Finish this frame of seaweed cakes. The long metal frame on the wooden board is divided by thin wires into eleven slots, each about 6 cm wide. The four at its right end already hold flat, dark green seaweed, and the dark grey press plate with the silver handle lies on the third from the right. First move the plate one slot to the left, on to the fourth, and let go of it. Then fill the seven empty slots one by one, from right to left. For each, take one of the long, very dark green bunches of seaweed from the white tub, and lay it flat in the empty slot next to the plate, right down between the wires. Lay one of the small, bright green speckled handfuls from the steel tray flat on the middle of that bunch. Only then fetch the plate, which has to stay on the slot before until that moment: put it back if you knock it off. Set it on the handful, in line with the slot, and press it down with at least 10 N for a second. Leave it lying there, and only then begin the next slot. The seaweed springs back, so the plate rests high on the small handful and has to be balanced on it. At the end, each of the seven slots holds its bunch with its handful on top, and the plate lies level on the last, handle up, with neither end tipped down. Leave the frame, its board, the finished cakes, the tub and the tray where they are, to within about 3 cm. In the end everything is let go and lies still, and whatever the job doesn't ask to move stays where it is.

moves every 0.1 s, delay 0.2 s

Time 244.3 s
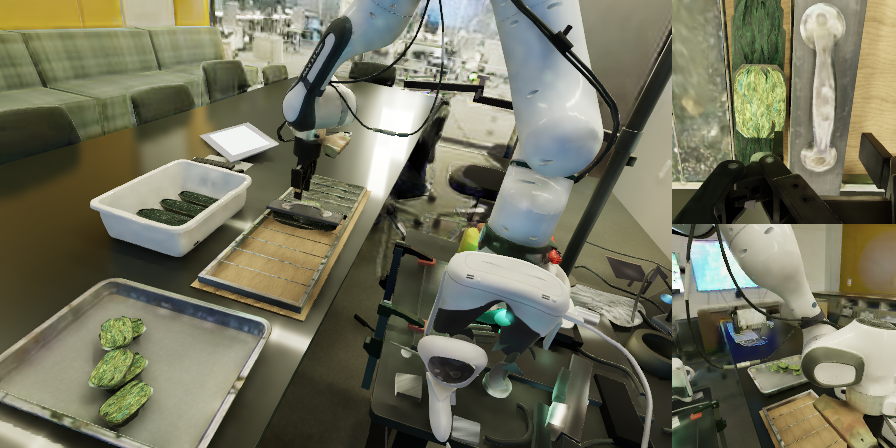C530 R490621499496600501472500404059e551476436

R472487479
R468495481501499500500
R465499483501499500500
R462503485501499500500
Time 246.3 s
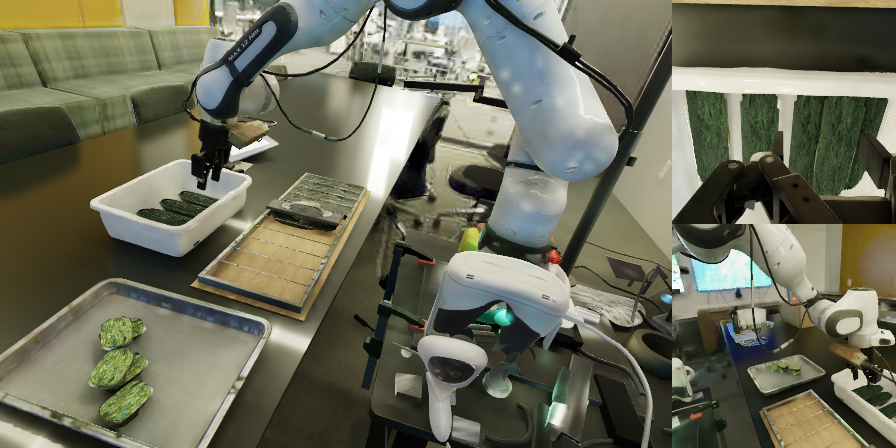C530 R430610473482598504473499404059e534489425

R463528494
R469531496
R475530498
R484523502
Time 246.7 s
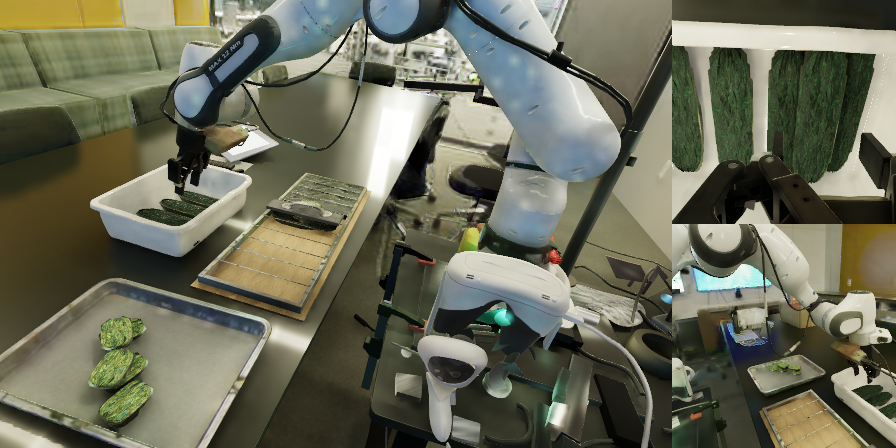C530 R420613469480598504473499404059e530496424

R488520503
R491518503
R493518502
R495518502
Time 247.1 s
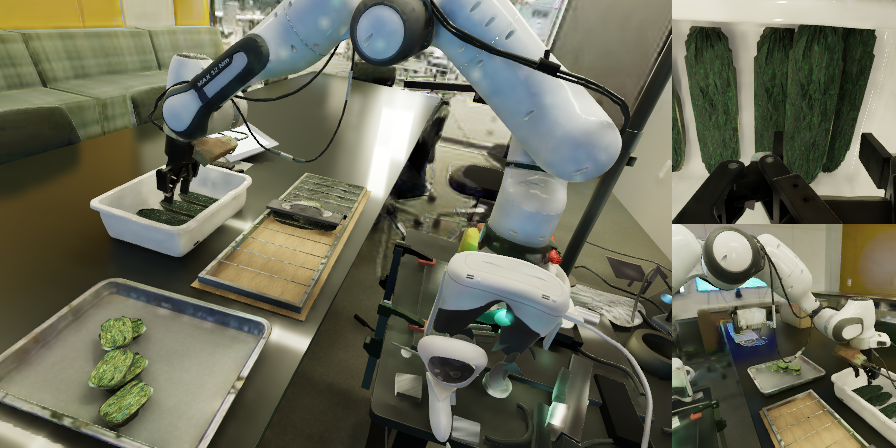C530 R413619467479598505473499404059e525504424

R496517501
R496517501
R497516501
R497516502
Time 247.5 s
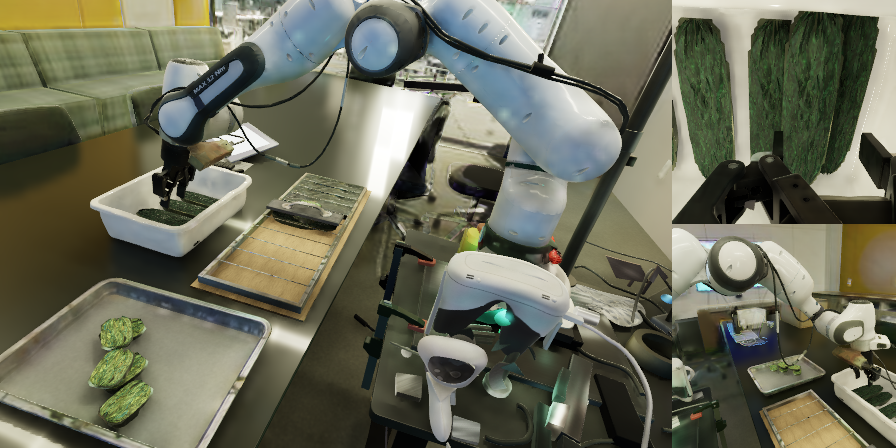C530 R411621466479598505473499404059e524508424

R499513502
R501511503
R502509503
R503508503
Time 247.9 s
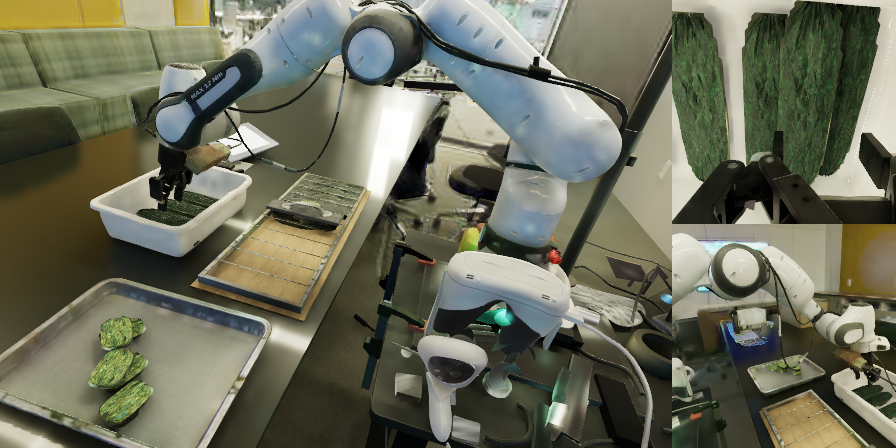C530 R409624466479598505473499404059e523511424

R504508503
R504508503
R503507503
R502505502
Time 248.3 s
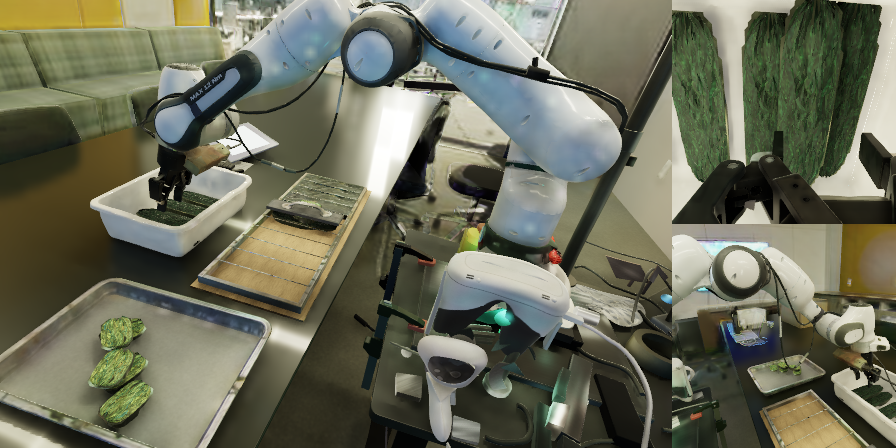C530 R409624466480598506473500404059e523512424

R501502502
hold
hold
hold
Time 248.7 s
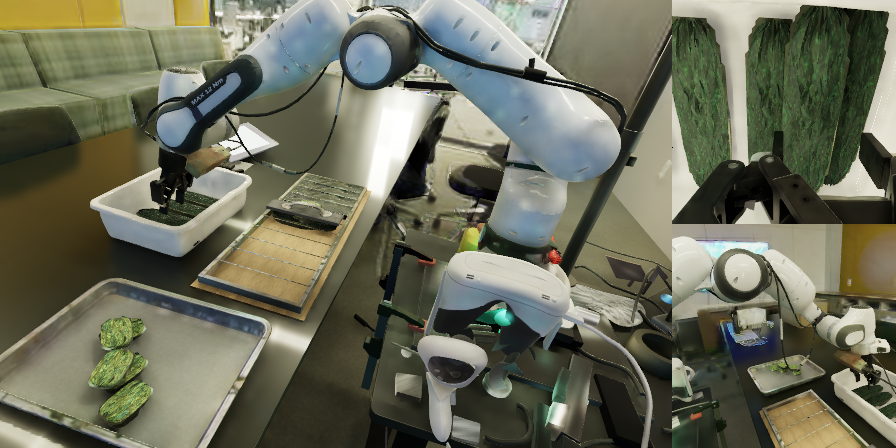C530 R410626467481598506473500404059e523513425

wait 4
R501506500
R501513501
R501521501
R500525502
R498524503
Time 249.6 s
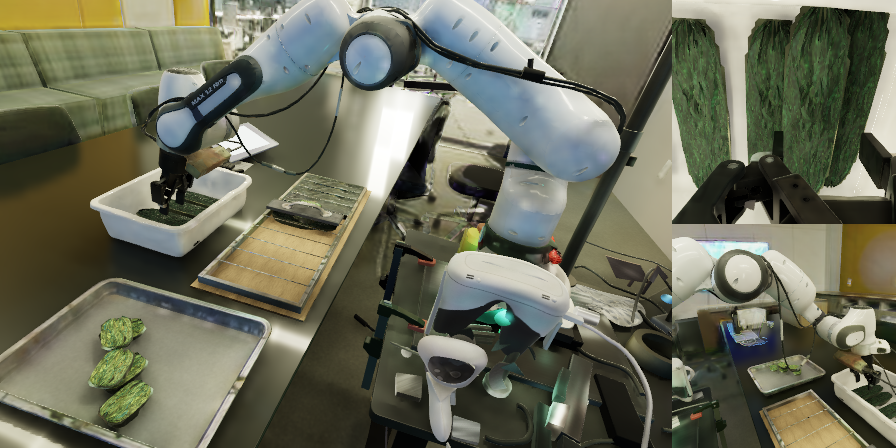C530 R410627467482598505473500404059e523514425

R495517503
R493514503
R493512503500501503500
R493511503500501503500
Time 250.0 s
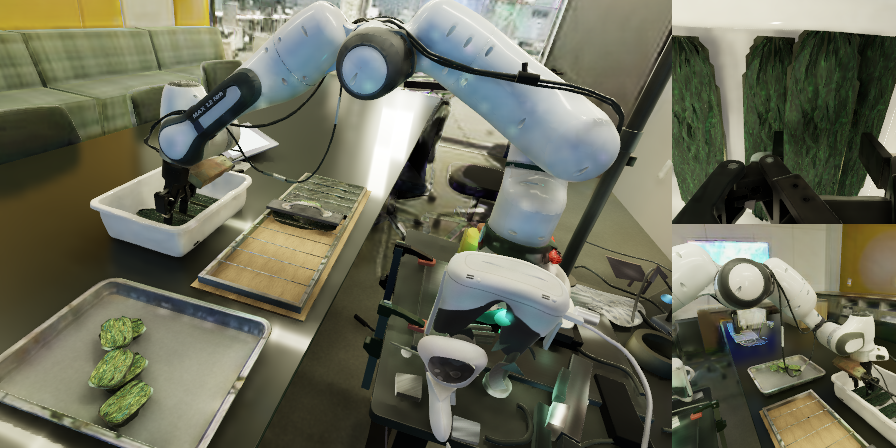C530 R412634466484599505473500404059e522517426

R494511503501501503500
R493511503501501503500
R494512502501500503500
R494510502
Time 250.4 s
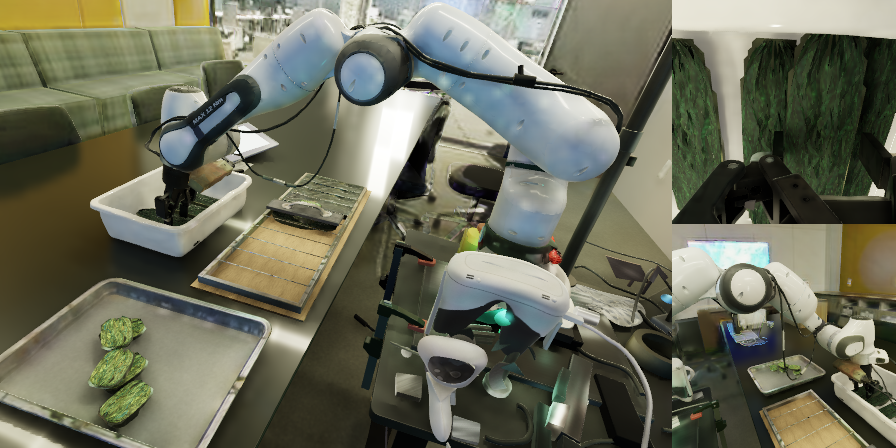C530 R411637467484599505472500404059e521520426

R494508502
R494504502
R494502502
R494501502
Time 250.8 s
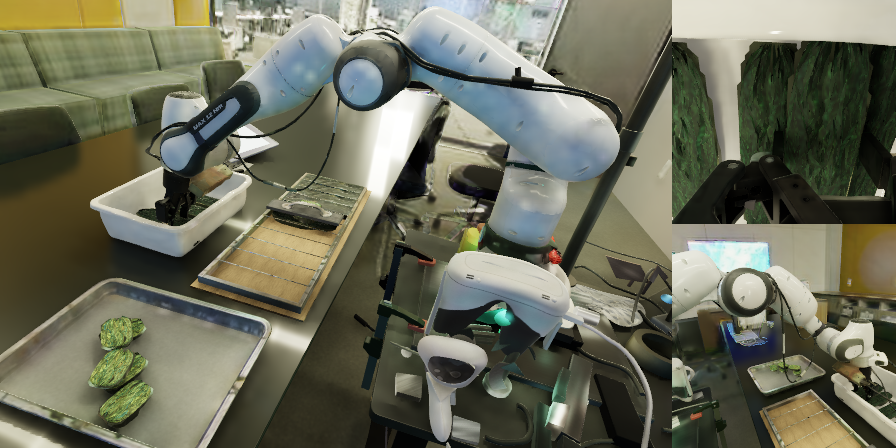C530 R411639467483598505472500404059e521522426

R494501502
R496502502
R497502501
R499501501
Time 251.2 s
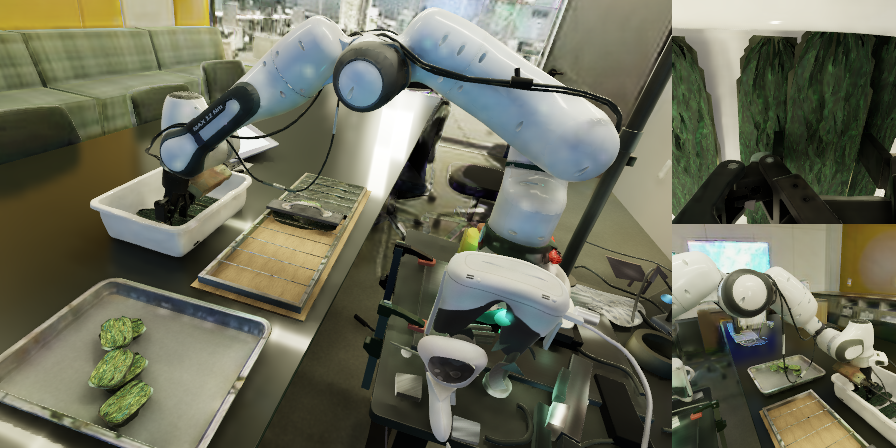C530 R410639467482598506472500404059e521522426

hold
hold
hold
hold
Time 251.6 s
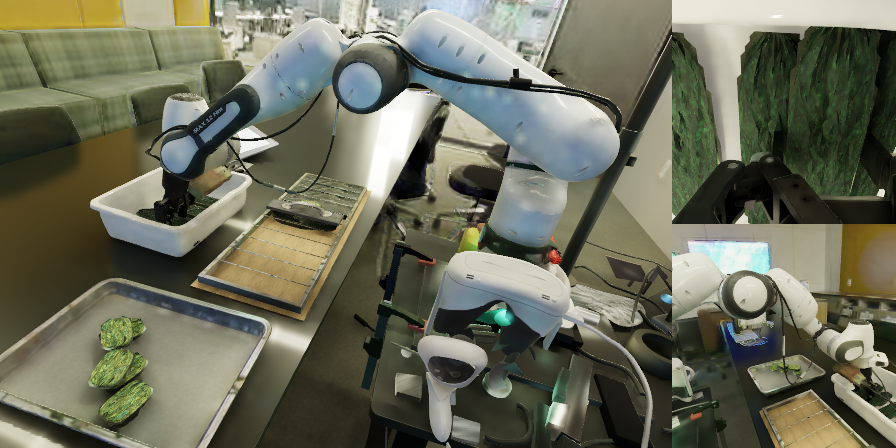C530 R410640467481598506472500404059e521523427

R500500499499500500460
R500499499499500500460
R500499499499500500460
R501499499500500500460
R501499499500500500460
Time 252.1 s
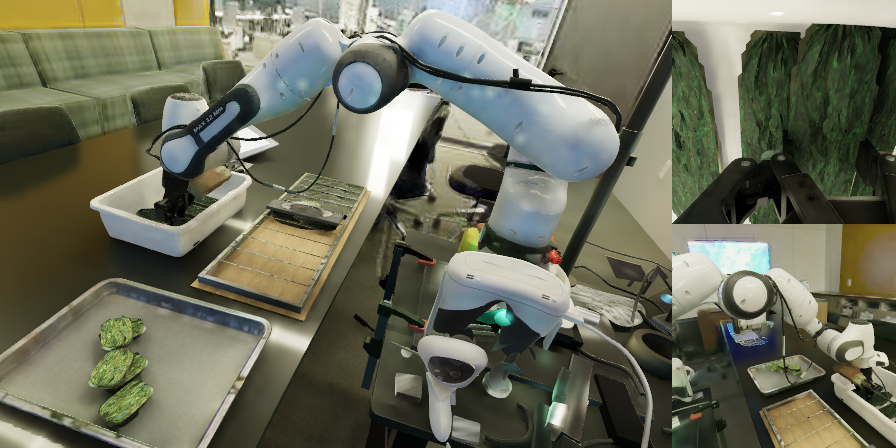C530 R410640468481598506472500404046e521523427

R501499499500500500460
R501491499500500500460
R501484499
R501469498
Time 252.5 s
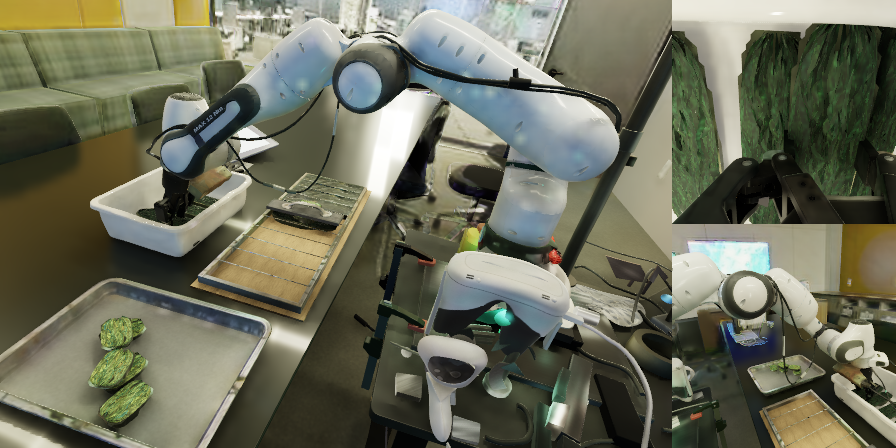C530 R410640468481598506472500404045e521523427

R502456498
R505441498
R510433496
R518430496499500496490
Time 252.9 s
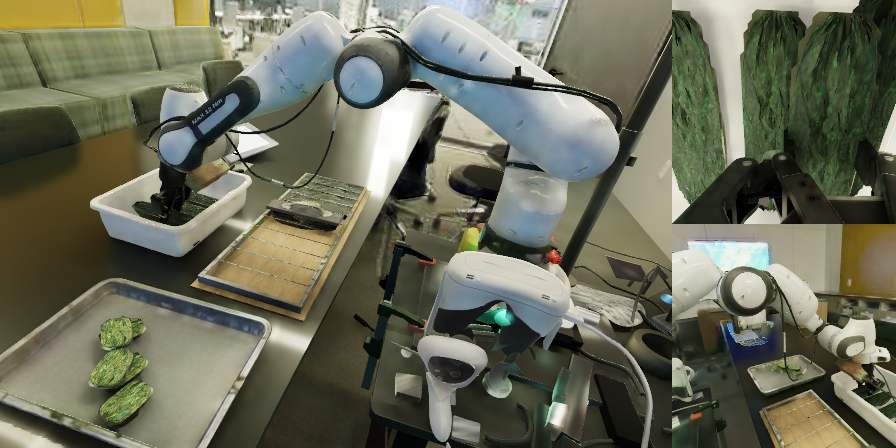C530 R407635468479598506472500404045e521521427

R525431497500500496490
R540447500500500496490
R552463502501500496490
R562481503501499495490
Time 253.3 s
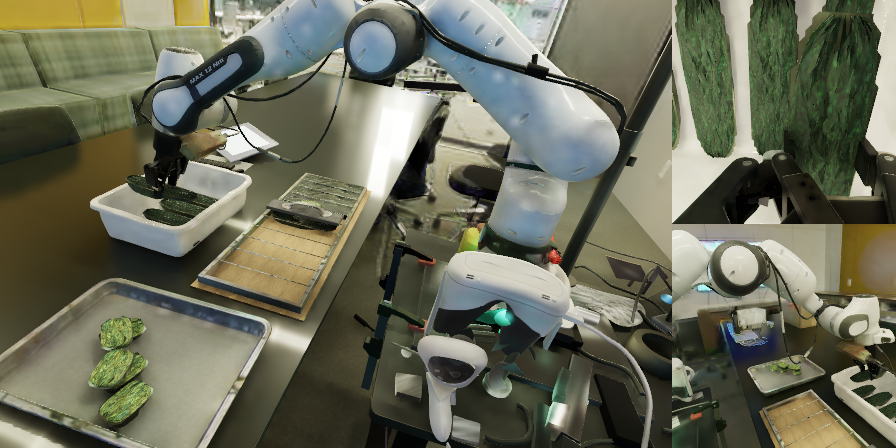C530 R406616468477597505472498404045e524509426

R566492504501499497490
R566497504
R566497504
R566496503
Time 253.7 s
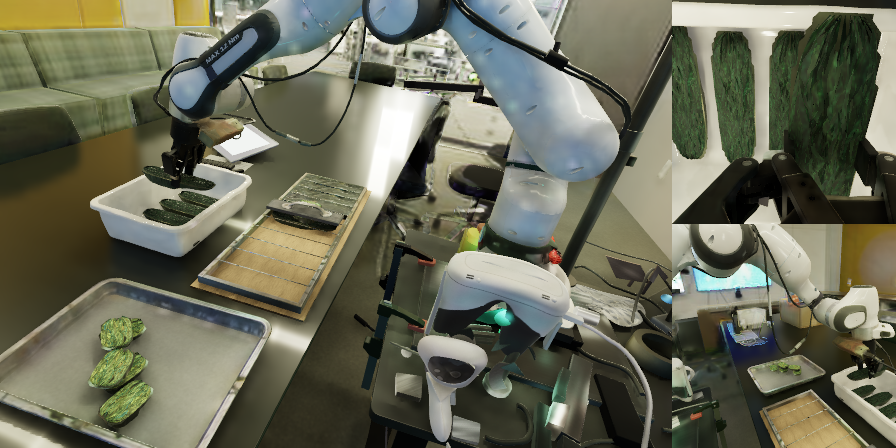C530 R417609470480598505471499404045e530496425

R564494503
R563493502
R562492501
R561492501
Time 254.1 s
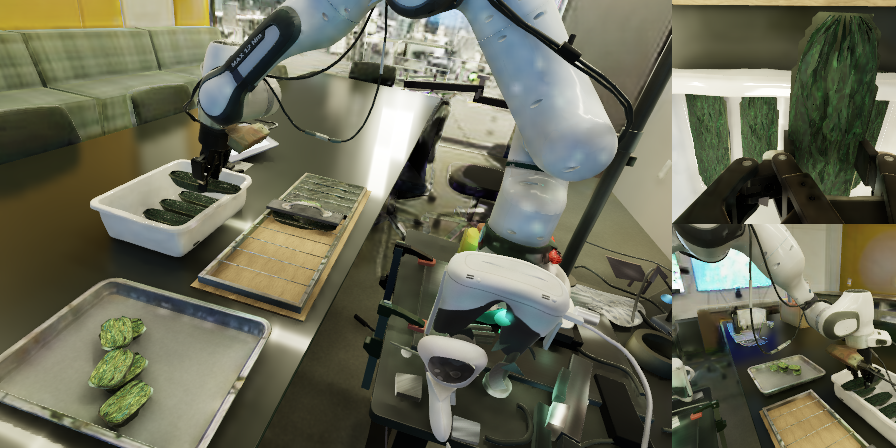C530 R434611473481598506471500404045e536486425

R560492501
R559492500
R558492500
R558493500
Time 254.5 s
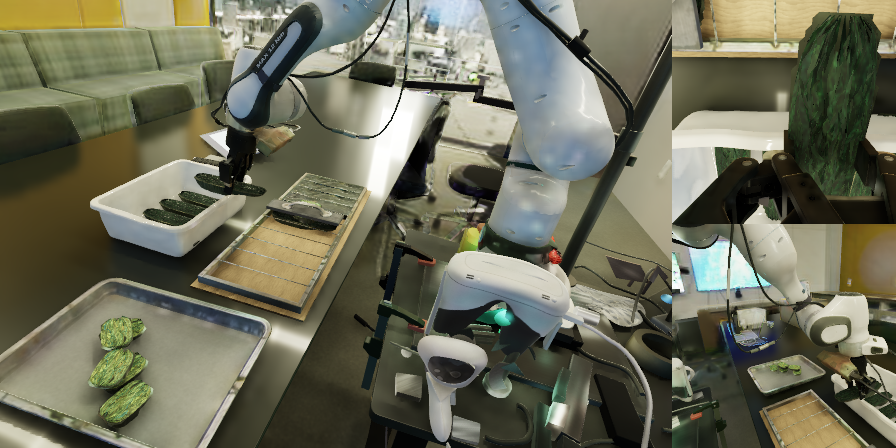C530 R449612475482598506471501404045e543479426

R557493501
R556497501
R554500501
R551506501
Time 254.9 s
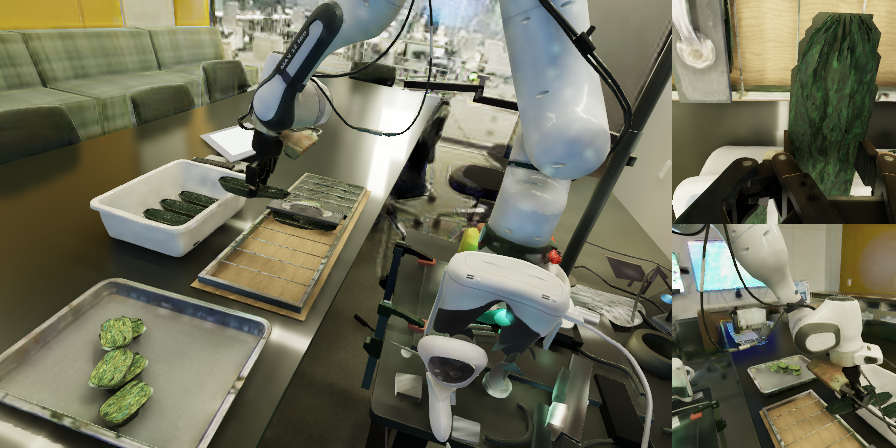C530 R464613477482598506471500404045e549474427

R549510501
R543514501
R536514501
R528512501
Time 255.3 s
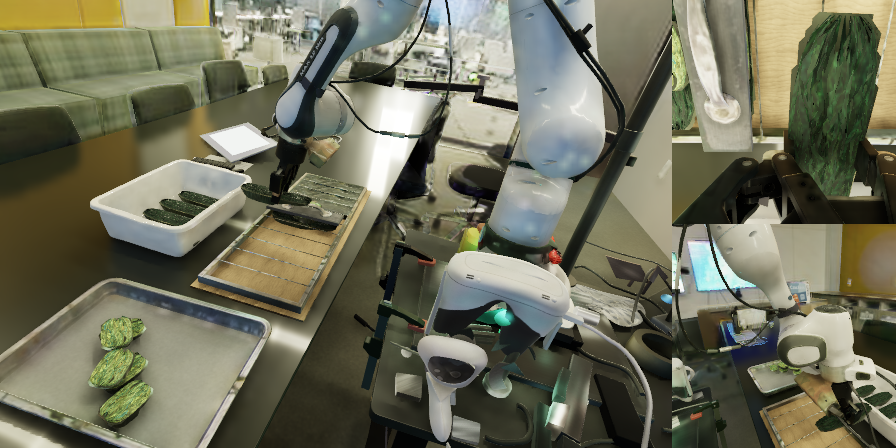C530 R478618478482598505471500404045e553471430

R518507501
R513507502
R511507502
R510508502
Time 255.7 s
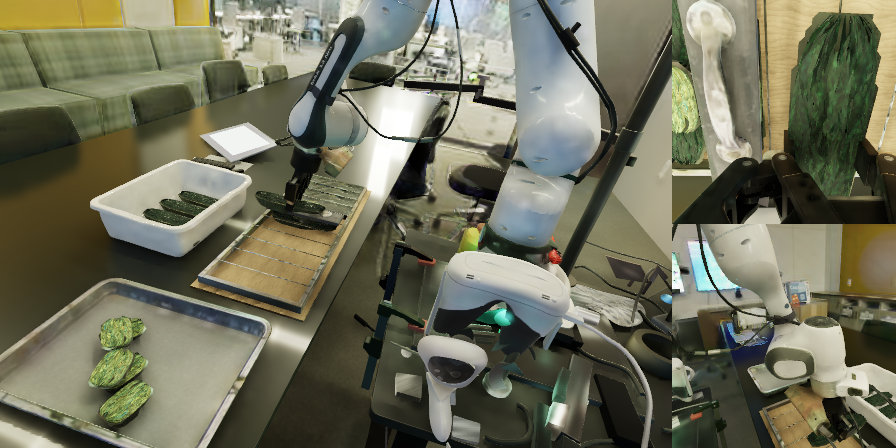C530 R487622479482598505471499404045e555472433

R510508503
R509507503
R508506503
R508505503
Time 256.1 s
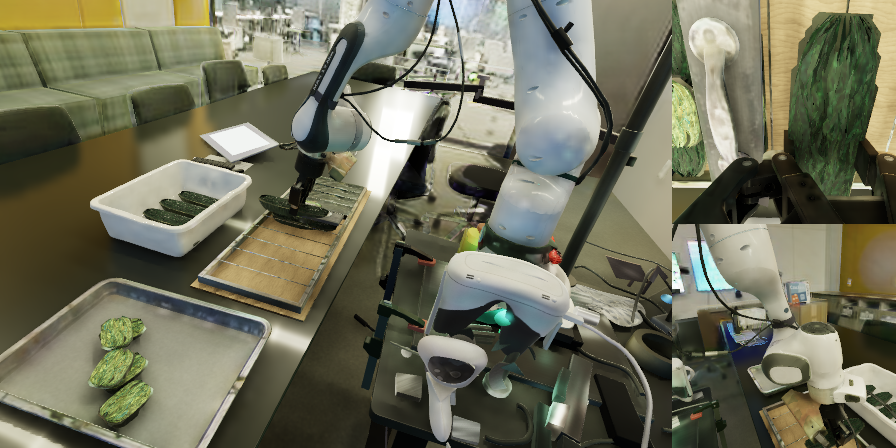C530 R489625479481598505472499404045e555472435

R508505503
R506503502
R504501502
R502499502
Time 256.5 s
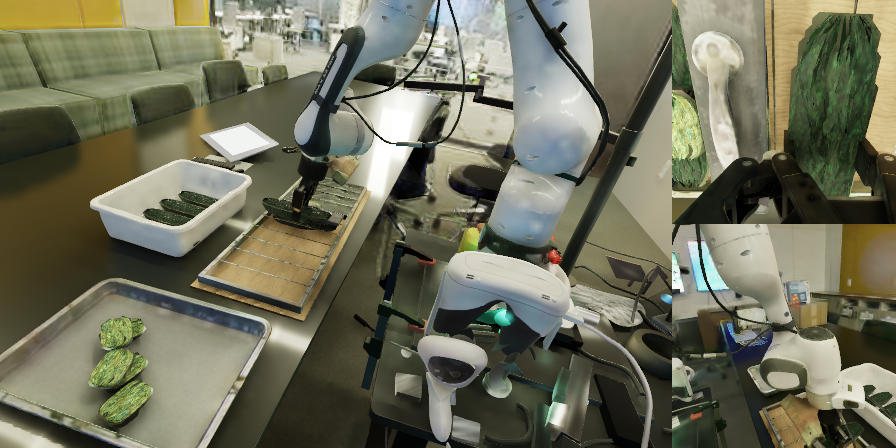C530 R491627479481598505472499404045e555473437

R502498502
R502498502
R502498501
R502499500
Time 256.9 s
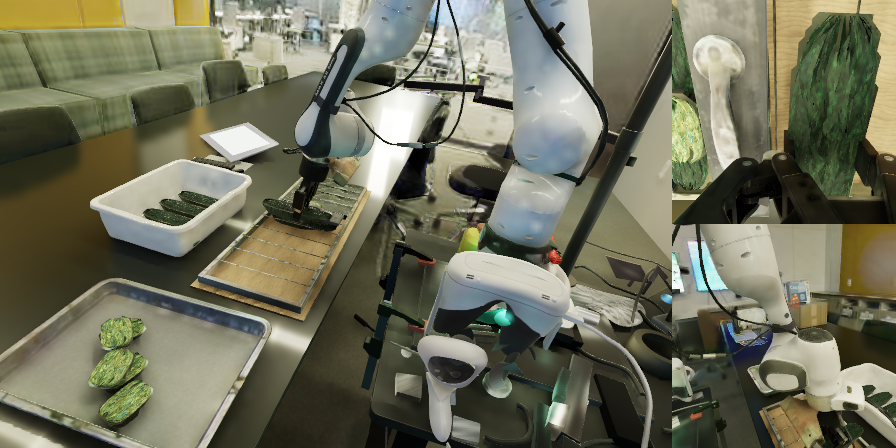C530 R492628479481598505472499404045e555474437

hold
hold
hold
hold
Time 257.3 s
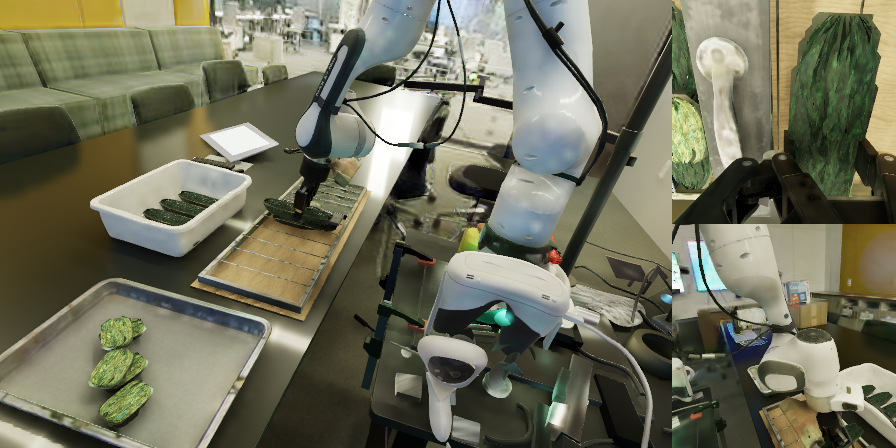C530 R492628480481598506472500404045e555474438

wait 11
R500510500
R500518500
R499524501
R498523502
R497524503
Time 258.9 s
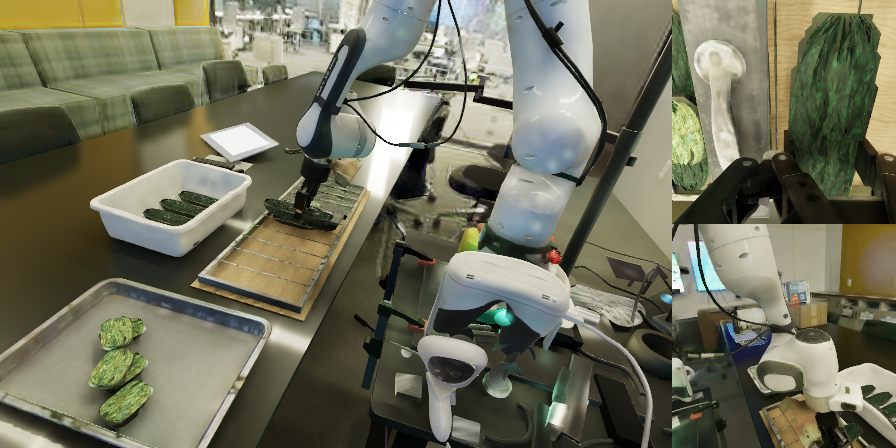C530 R492628479480598505472500404045e555474438

R495523504
R494522505
R493521505
R493520505
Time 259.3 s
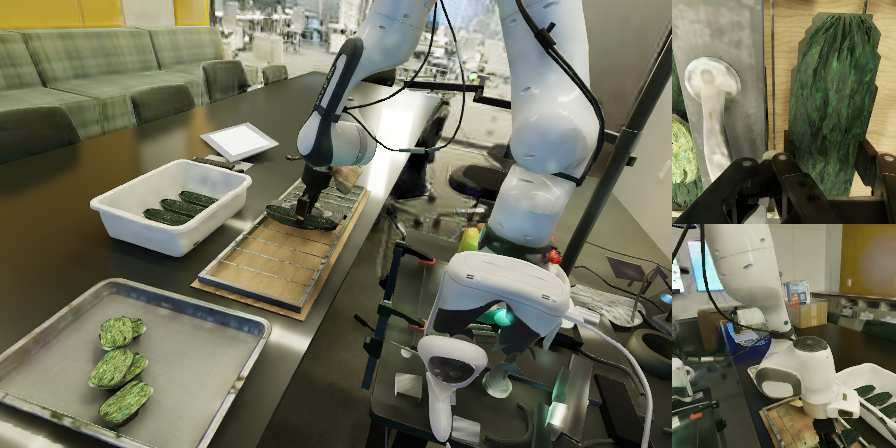C530 R494633478481598505472500404045e553476440

R492520505
R492520505
R492518505
R493515505
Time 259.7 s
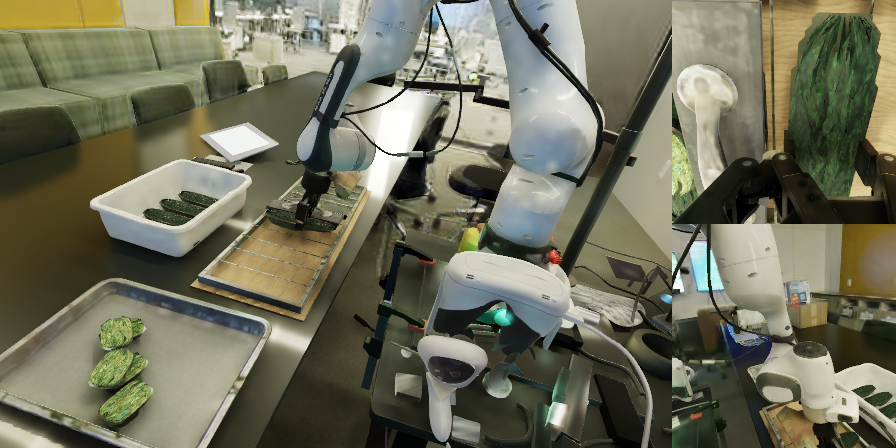C530 R494635478481598505472500404045e552478442

R493513505
R493511505
R494510505
R494510505
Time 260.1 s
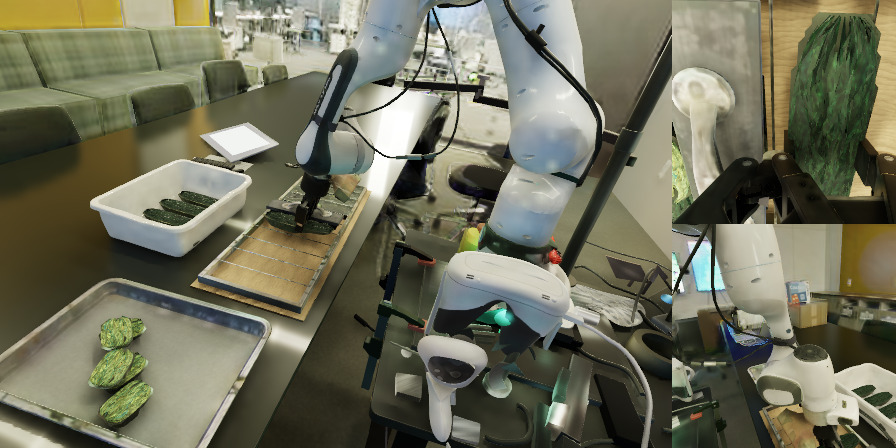C530 R493637478481598505472500404045e551480443

R495509504
R496507503
R498504502
hold
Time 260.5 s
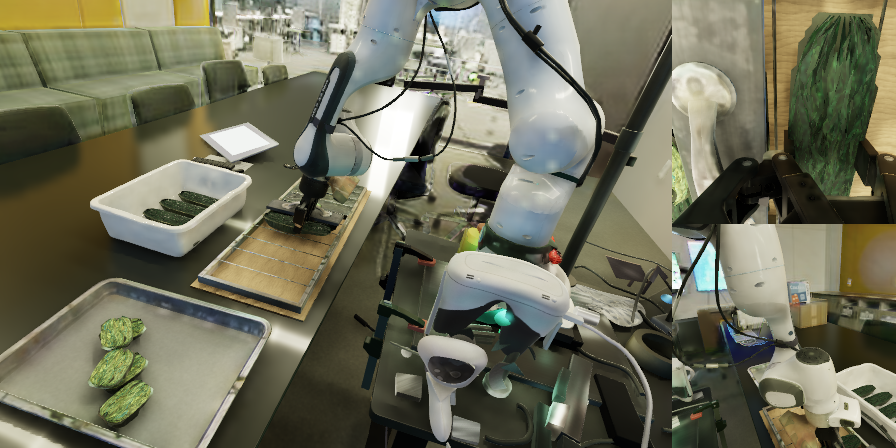C530 R492639479481598506472500404045e550482444

hold
R500498499
R501498499
R501498499
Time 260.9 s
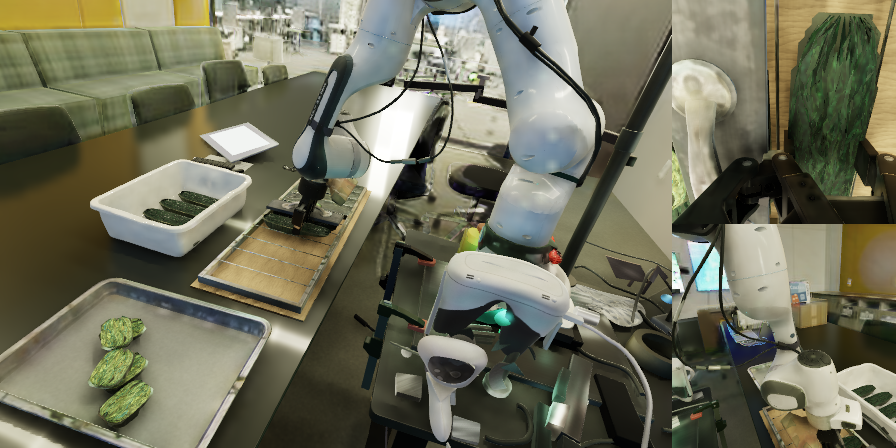C530 R492640480480598506472500404045e549483445

R501498499
R501498499
R501498499
R501498499
R501498499
R501498499
R501498499
R501498499
R501498499
R501498499
R502499499
R502499499
R502500499
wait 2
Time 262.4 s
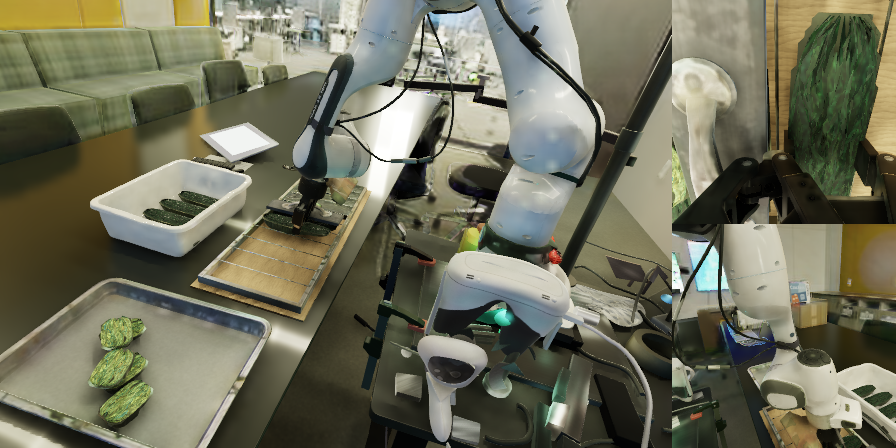C530 R492640480480598506472500404045e549483445

hold
hold
R500500500500500500514
R500499500500500500507
R500499500500500500507
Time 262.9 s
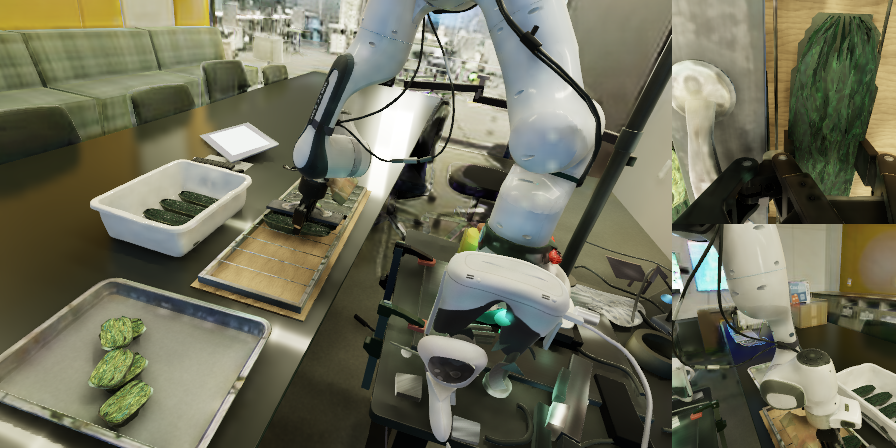C530 R492640480481598506472500404045e549483445

hold
R500492499
R500486498
R499472494
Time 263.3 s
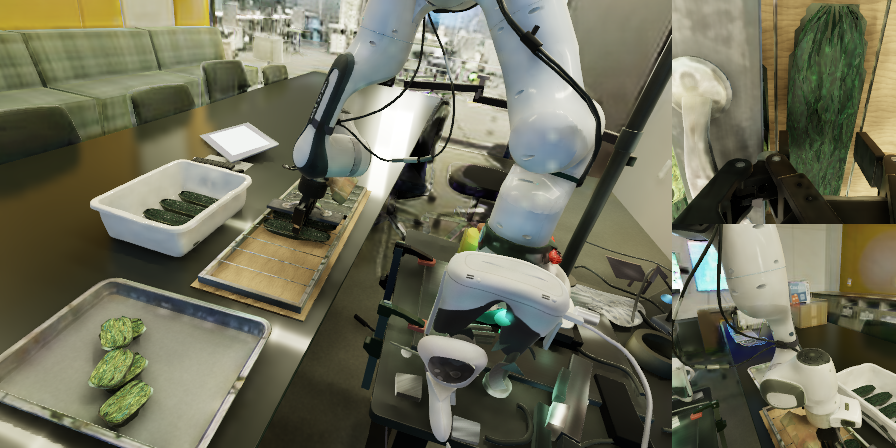C530 R492639480480598506472500404052e550482444

R499461491
R494457481499502499500
R490457473499504499500
R484468463499506499500
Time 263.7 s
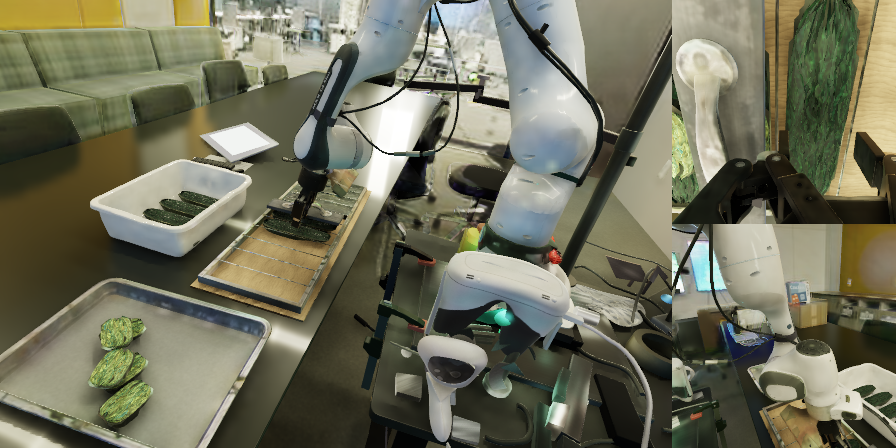C530 R491633479480598506473501404052e552478440

R481480458498508499500
R479492456498509499500
R478499457498510498500
R477502459499511498500
